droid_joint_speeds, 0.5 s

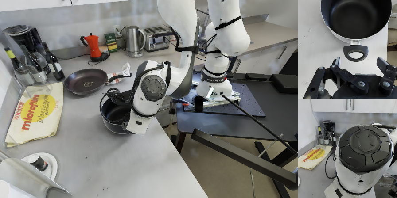R joints 16 24 32 -127 -50 131 -38, 391 328 584, 23 -33 -92, -83 -56 -1, 88. Camera 303 745 1136, 6 -73 -68, -100 -8 0

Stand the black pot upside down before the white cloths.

[0.00, 0.01, 0.00, 0.00, -0.01, 0.01, 0.01, 0.00]
